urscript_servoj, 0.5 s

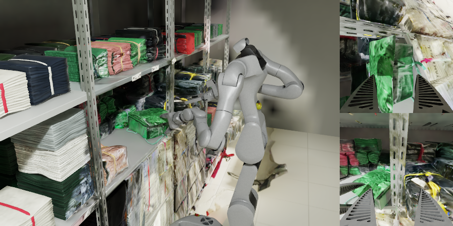R joints -142 5 8 -167 4 -24 6, 361 -264 227, 94 -2 -35, -2 -100 0, 119. L joints 68 37 55 -130 73 30 -39, 478 -81 99, 73 -48 -49, -41 27 -87, 103. Camera -263 1664 870, 35 -87 -34, -93 -37 0
servoj([-2.4815, 0.0823, 0.1378, -2.9068, 0.0701, -0.4263, 0.1053]) # right
rq_move(3) # right
servoj([1.1815, 0.6436, 0.9638, -2.2661, 1.2664, 0.5288, -0.6814]) # left
rq_move(36) # left

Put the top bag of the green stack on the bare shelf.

servoj([1.3281, 0.6515, 0.9526, -2.0109, 1.2258, 0.4370, 0.0846]) # left
rq_move(160) # left
